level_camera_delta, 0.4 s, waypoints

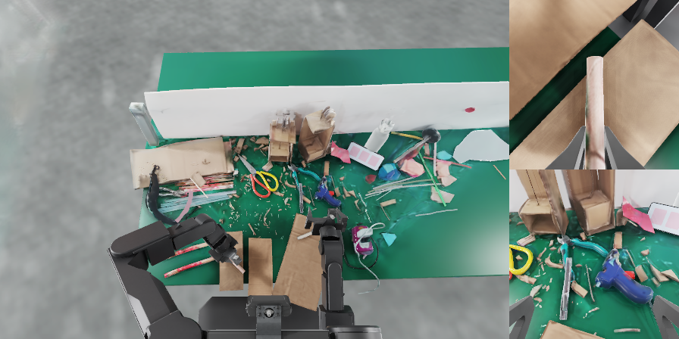R 262 1121 386, 0 37 93, 100 1 -1, 99. L -82 1244 230, 34 88 -34, -71 0 -71, 15. Camera 1271, 0 90 45, 100 0 0

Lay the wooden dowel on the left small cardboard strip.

R500500500500500500498 L501502501500500500485
